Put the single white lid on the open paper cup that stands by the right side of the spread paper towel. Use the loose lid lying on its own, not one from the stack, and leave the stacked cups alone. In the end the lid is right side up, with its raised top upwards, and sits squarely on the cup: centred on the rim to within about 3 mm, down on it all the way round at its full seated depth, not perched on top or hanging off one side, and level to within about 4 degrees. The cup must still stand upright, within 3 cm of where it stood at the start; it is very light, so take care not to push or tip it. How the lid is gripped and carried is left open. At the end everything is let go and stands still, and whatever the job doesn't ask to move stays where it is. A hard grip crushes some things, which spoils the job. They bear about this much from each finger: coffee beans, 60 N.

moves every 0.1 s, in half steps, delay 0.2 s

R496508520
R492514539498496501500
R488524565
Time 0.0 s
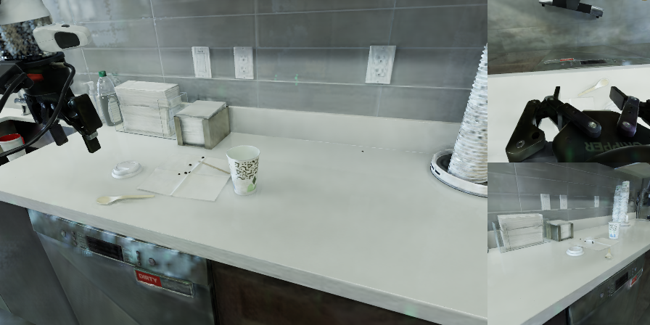C527 R420554379506599509411501545087e353467273

R484530587498494501500
R486530591
R486532597497496503500
R487532601497496505500
R486530604497496505500
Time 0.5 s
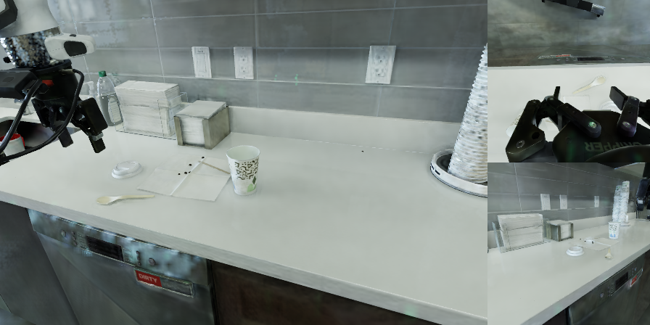C527 R417559388507599508409503541087e357465280

R485532608497496505500
R485534608497496505500
R485534608497496505500
R485536608497496503500
R485536608497496503500
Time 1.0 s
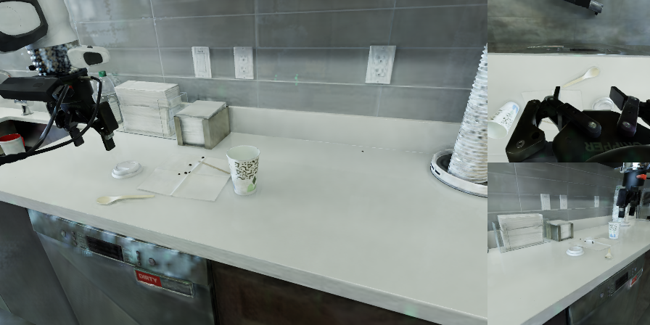C527 R414565404505600507407502537087e365463295

R486536606497496503500
R491538606496494501500
R493538606496494501500
R493540606496494499500
R493542606497494499500
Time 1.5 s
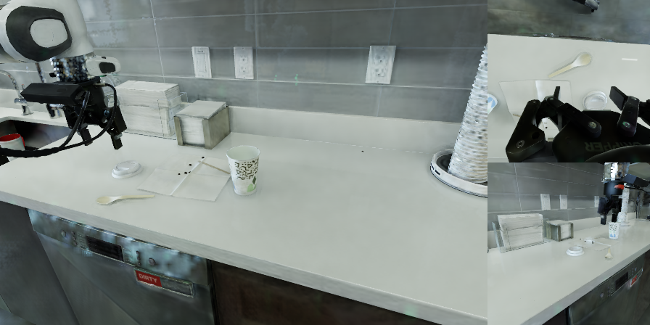C527 R410572421502600505405500533087e373465311

R491542606497494499500
R490542604498494501500
R491544602496494501500
R491548602496496501500
R492548597496496499500
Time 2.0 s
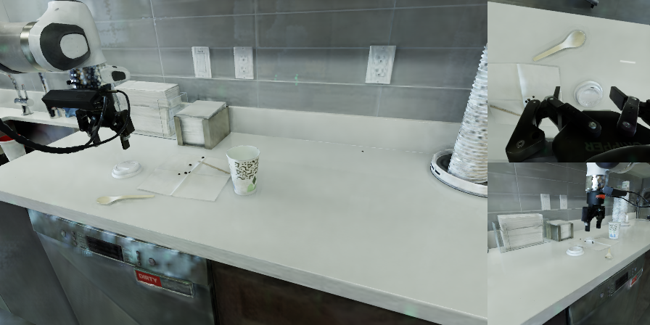C527 R407580437501600503404500527087e379470326

R497534573
R497532562
R498528551496498499500
R498526545
R499524540
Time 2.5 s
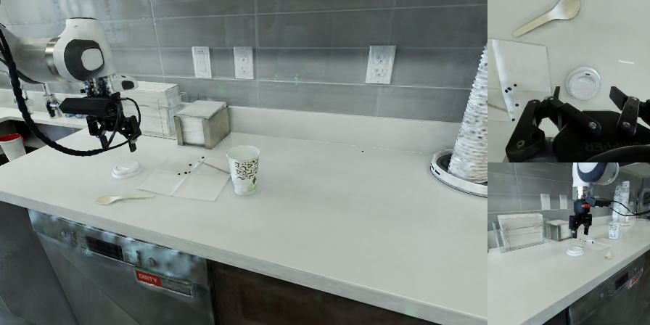C527 R405588450500600503403499524087e383478339

R498518532496498499500
R500516525
R502514518495500497500
R502512514493500498500
R501512510493500498500
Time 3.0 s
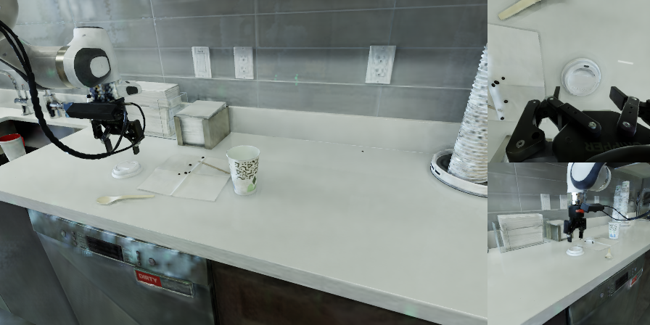C527 R404593456499600503403499523087e385483345

R501514510
R501512510
R503508508
R504502505
R503498503
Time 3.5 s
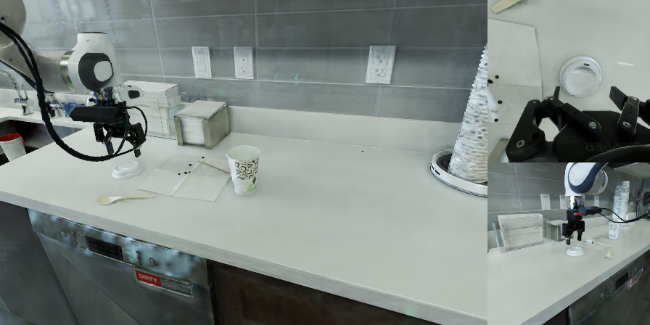C527 R404597458499600501402499522087e385485347

R505494503
R504494501
R504494501
R503496501
hold
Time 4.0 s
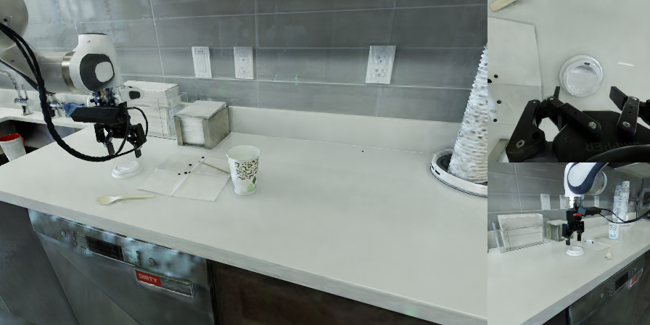C527 R404597458499600501402499522087e385486348

hold
hold
hold
hold
hold
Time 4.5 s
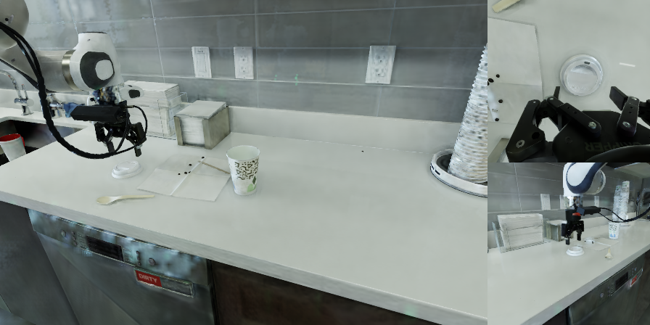C527 R404597459500600500403500523087e385486349

hold
R499510490
R496520482
R496522482
R496528482
R498530486
R497530491
R498528494
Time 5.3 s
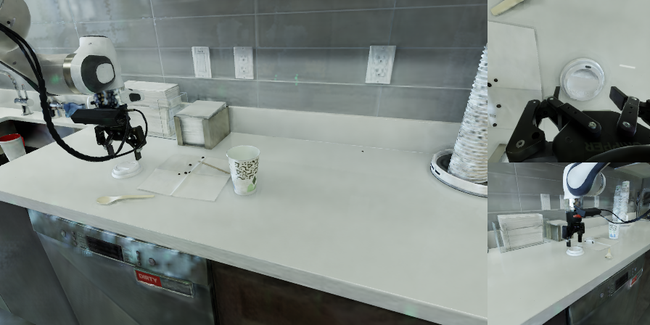C527 R404599457500600498403500523087e386487349

R498526494
R499524496506498500500
R497524497506498500500
R497524497
R499518496
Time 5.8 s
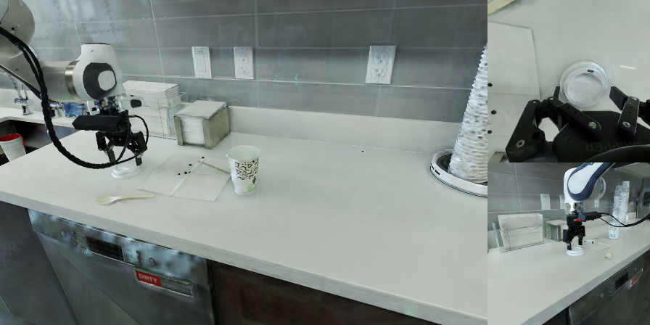C527 R404603456500600498403500523087e386488350

R499512496
R499506496
R499504496
R499504496
R500502494
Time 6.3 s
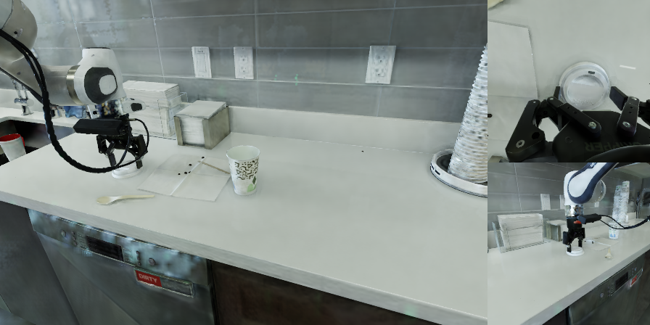C527 R404606457499600498403500522087e386489351

R499500492
R500496494
R500492494
R501490496
R501492496
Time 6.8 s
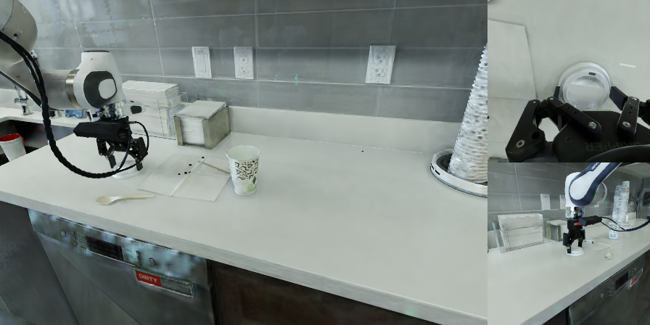C527 R403607457500600500403500522087e386488350

R501496497
hold
hold
hold
hold
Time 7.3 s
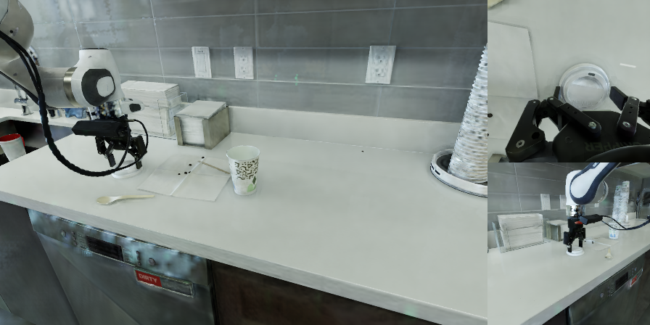C527 R403606456500600500402500522087e386487349

hold
R501502502500500500467
R499502503500500500467
R499502503500500500470
R499502503500500500481
R499502503498500501482
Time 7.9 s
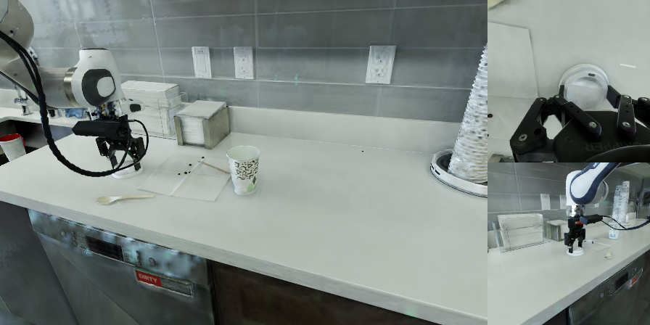C527 R404606456500600500402500522074e386487349

R499502503498500501482
R504486501498502501482
R508472499
R531444492498504501490
R553418482
R583402471498506501490
R601394462499506503490
R599408461499506503490
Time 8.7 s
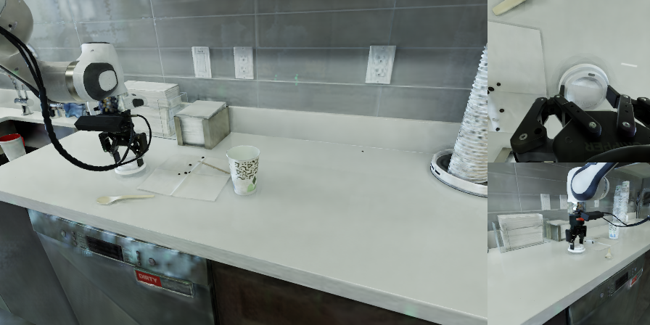C527 R408600455501600500403501523073e387486347

R589424464499506504490
R576438469499506504490
R546458481499504504490
R547462482
R551460481499504504490
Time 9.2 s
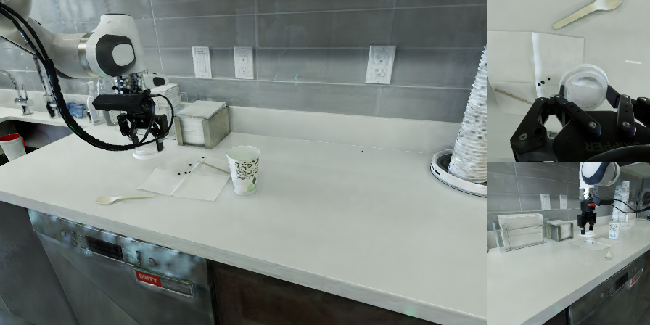C527 R428586449502600501404501526073e390481341

R564454477499506504490
R551460481499504504490
R555460482499504504490
R559460481499504504490
R568458477499506504490
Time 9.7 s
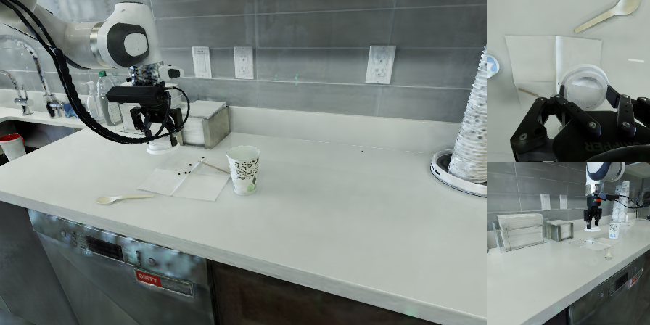C527 R439581444502600501404502528073e392480338

R551464483499504504490
R556466484499504504490
R558466485499504504490
R570464481499504504490
R553472489500504506490
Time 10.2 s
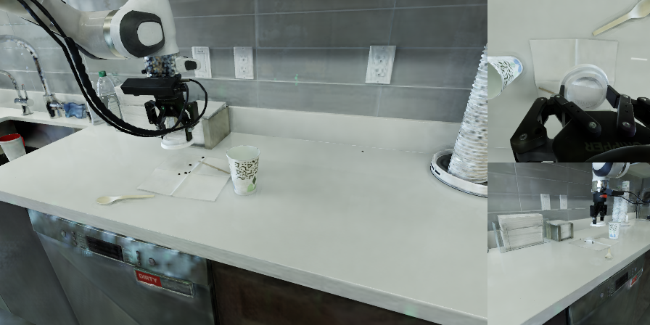C527 R451576440502600500405502531073e394480337

R560476491500504506490
R565478491500504506490
R577478490500504506490
R560484497
R566484495
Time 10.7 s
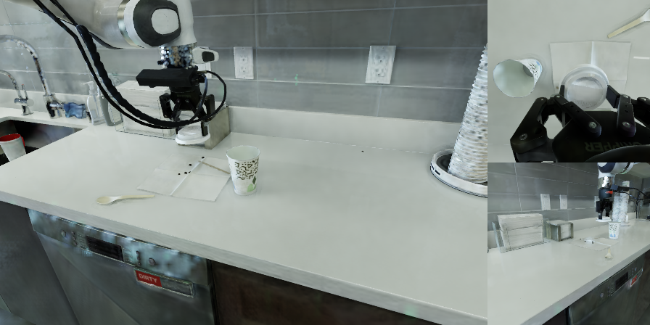C527 R463571435502600500406502533073e397481336

R570486494501504504490
R579484491
R560488497
R562488496502502506490
R558490498502502506490
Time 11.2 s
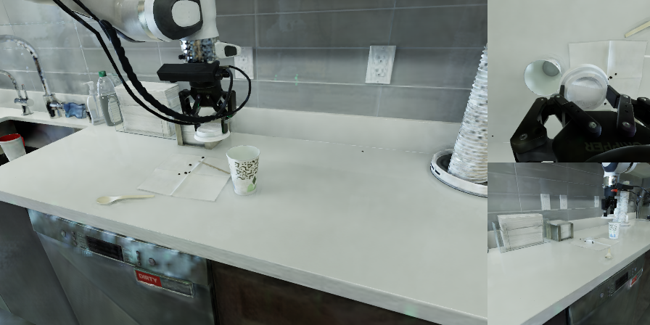C527 R477568430502600499406502535073e402484336

R558490498
R554492499
R539494504
R532496508
R526498508501502504490
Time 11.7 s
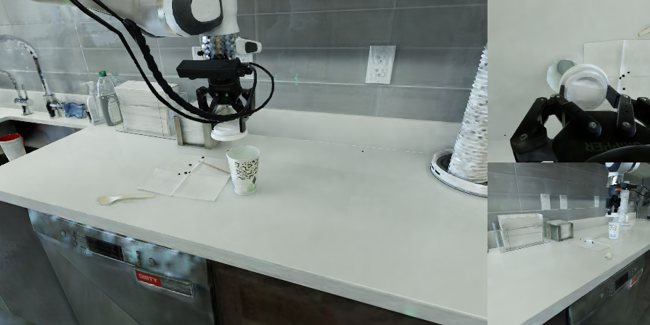C527 R488566427502600500407502536073e407487337

R524498509
R521498508
R521496506
R521496506
R521496506
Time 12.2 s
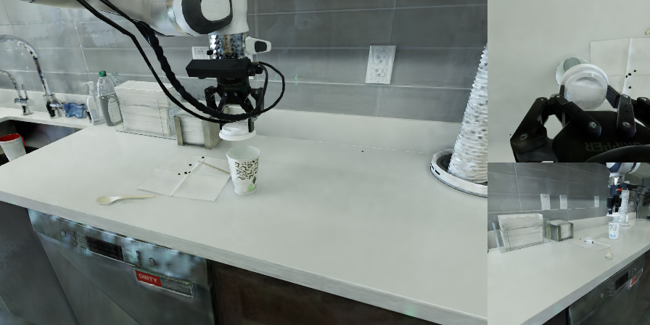C527 R492566426502600500407502537073e409490338

R517498507
R511500509
R505500509
R501500510
R499498511
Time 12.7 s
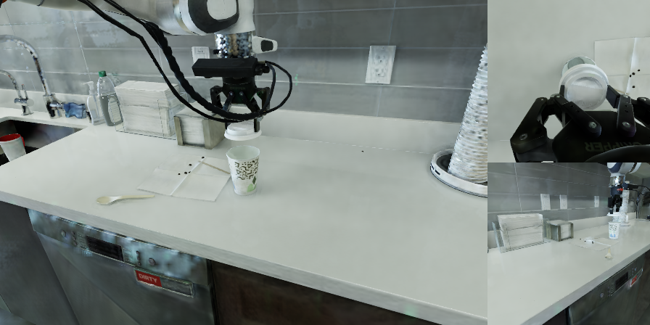C527 R495566425502600500407502537073e411492338

R501498508
R502500506
R501500504
hold
hold
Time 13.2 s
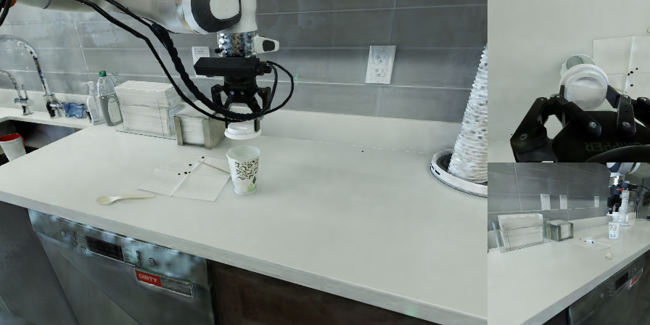C527 R496565426500600500407500537073e412493339

hold
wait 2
R497514491
R496528482
R496528482
R496536482
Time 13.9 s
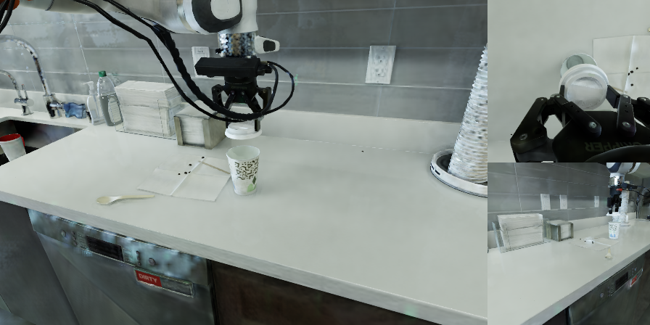C527 R496566426500600500407500537073e412494340

R497536484
R496534487
R496532487
R494526487
R494522489
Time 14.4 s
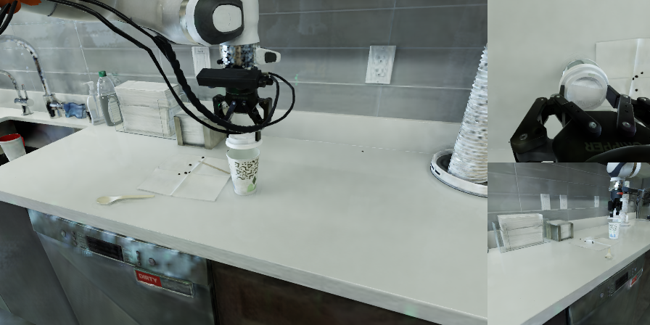C527 R496572424499600499407500537073e412494339

R494518489
R495516491
R495518491
R495514491
R495510491
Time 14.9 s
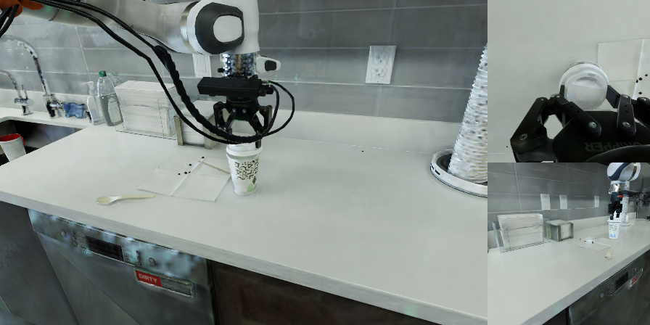C527 R496576424499600498407500537073e412494339

R496504493
R496502493
R494500494
R494500494
R492502490
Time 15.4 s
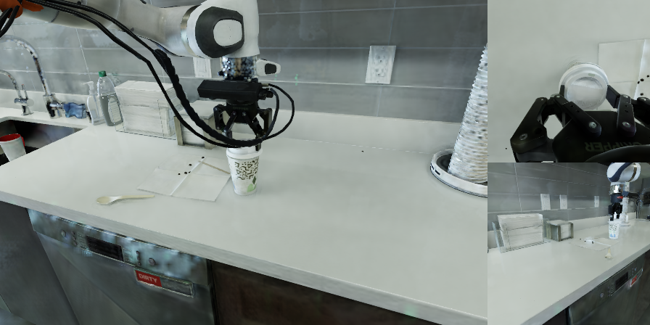C527 R496577424500600499407500537073e412493339

R490504489
R488506489
R490506495
R494506500
R499504503
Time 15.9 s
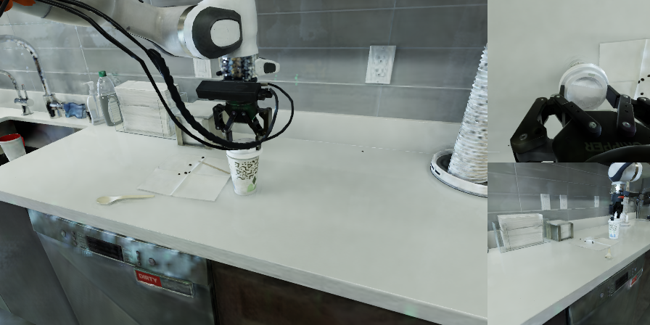C527 R496577423501600500407501537073e411491338

hold
R503500503
R503500503
R503500503
R503500503
R505500503
R505500503
R505500503
R503500503
R503500503
R503500503
R503500503
R503500503
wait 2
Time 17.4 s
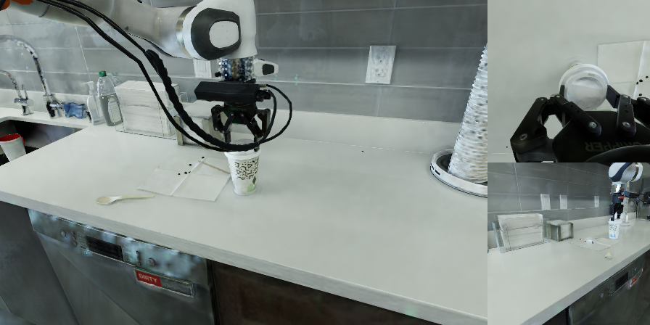C527 R495577422500600500407500537073e411491338

R503508501
R500512500
R500514500
R500516500
R500516500
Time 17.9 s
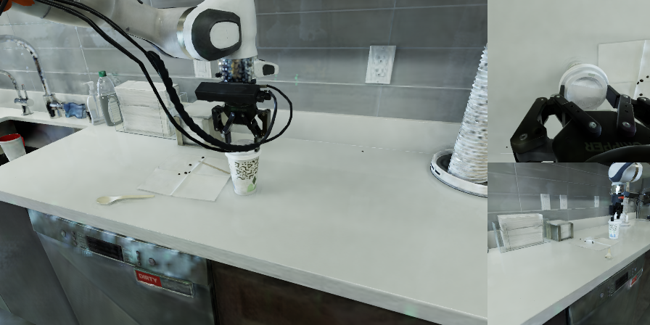C527 R495578423500600500407500537073e411491338

R500518500
R500514500
R499514498
R499514498
R499512498
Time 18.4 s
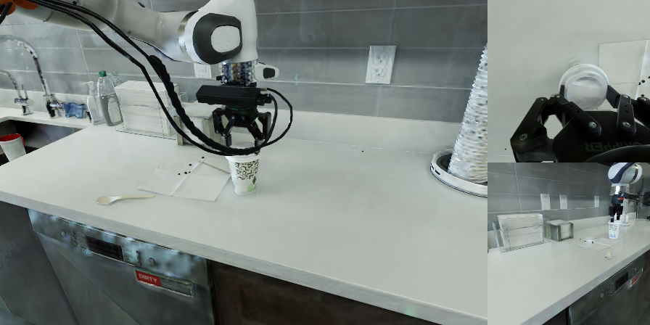C527 R495579423500600500407500537073e412492338

R499512498
R499512498
R499512498
R499512498
R499512498
R499508498500502500515
R499504498500502500515
R499502498500502500515
R497498497498502501507
R496484495
R496476495
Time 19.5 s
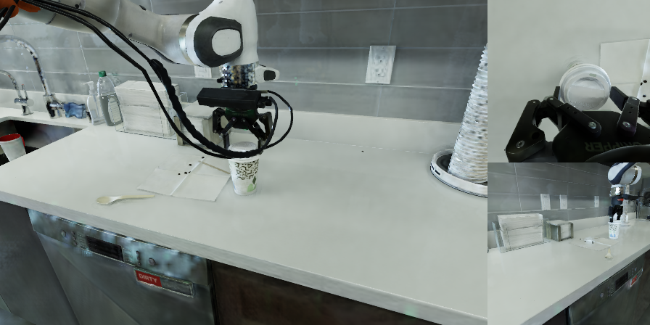C527 R495581423500600500407500537088e412492338

R496460495
R496442495
R496418495
R491400492
R490392489
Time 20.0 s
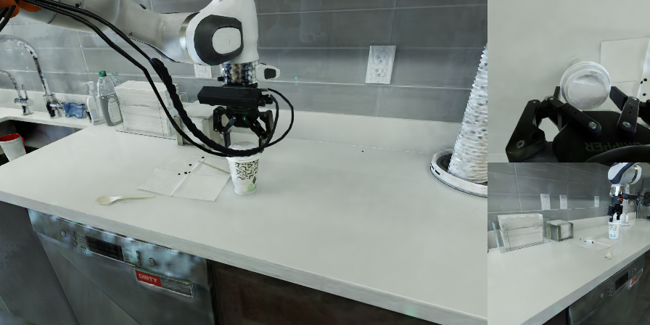C527 R496579424501600501407500537087e412492338

R487392487
R487420487
R487446487
R487470487
R487480487
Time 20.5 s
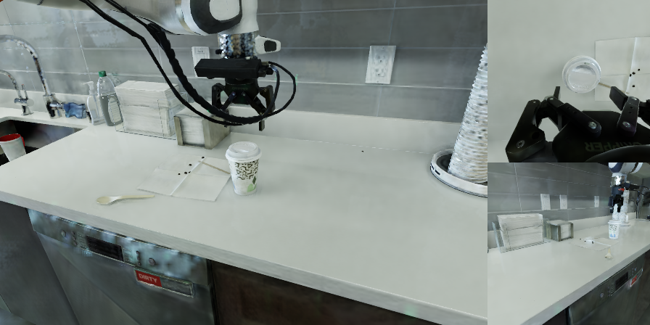C527 R497565424501600502407501537087e411491338

R487482487
R491482490
R494484494
R494488496
R497494497
